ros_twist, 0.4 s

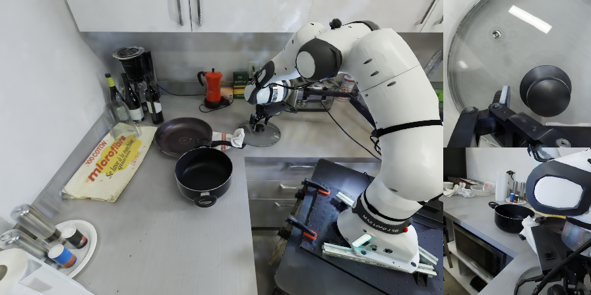R 525 -412 48, 0 0 -100, 43 90 0, 89. Camera 225 505 760, 38 -63 -68, -86 -52 0

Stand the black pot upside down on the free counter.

twist: {linear: {x: 0.001, y: 0.000, z: 0.061}, angular: {x: 0.01, y: 0.00, z: 0.00}}
gripper: {position: 0.089}
